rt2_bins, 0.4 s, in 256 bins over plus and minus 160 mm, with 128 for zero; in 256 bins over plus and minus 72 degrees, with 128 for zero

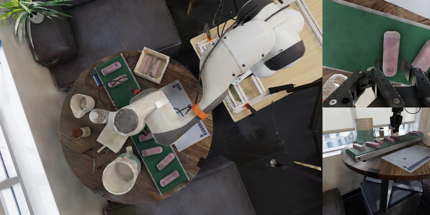R 602 49 102, 2 -1 -100, -29 96 -1, 39. Camera 510 96 963, -3 -7 -100, -89 45 0

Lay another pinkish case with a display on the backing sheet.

0 127 128 128 128 128 128 140
